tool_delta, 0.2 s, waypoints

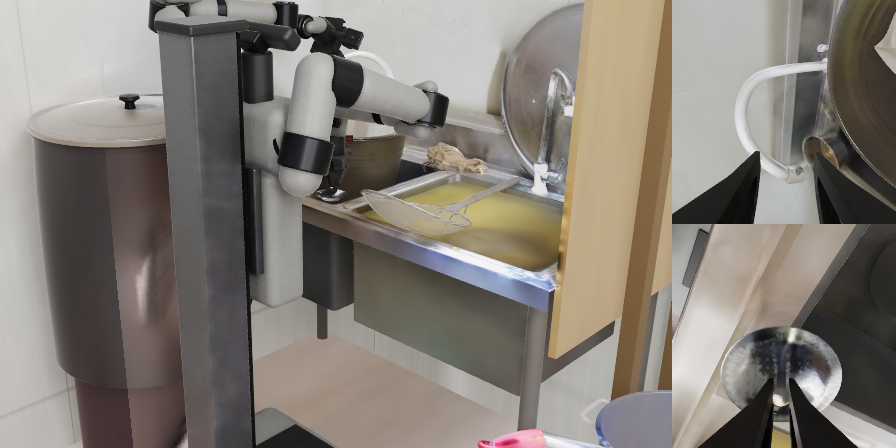R -8 636 1904, -1 100 -1, 27 2 96, 9. L 24 357 2186, 53 58 62, -38 82 -44, 33. Camera 954, 0 36 93, 100 0 0

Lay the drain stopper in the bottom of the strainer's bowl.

R495504472497499500491 L500500500500500500501
